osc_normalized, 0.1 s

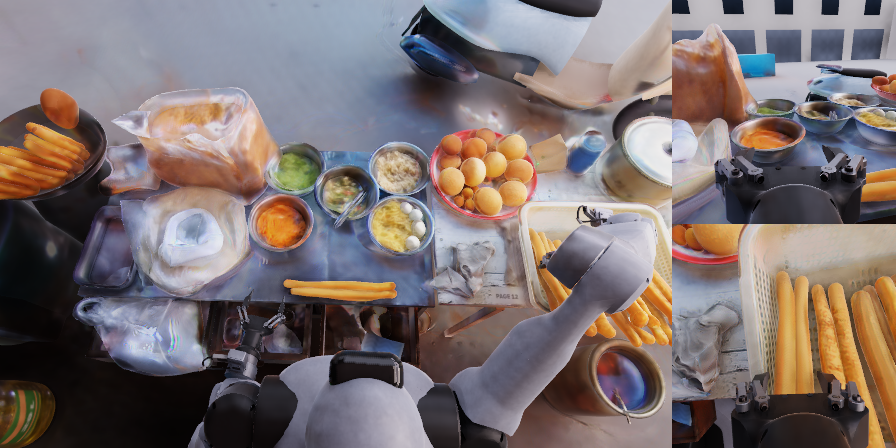R 396 -565 222, 8 2 -100, -11 -99 -3, 65. L 309 238 178, 96 -16 -24, -17 -99 0, 90. Camera 13 34 1264, 43 1 -90, 3 -100 0

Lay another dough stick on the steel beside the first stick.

[-0.002, 0.002, -0.017, 0.000, 0.000, 0.000, -0.42, 0.000, 0.000, 0.000, 0.000, 0.000, 0.000, -1.00]
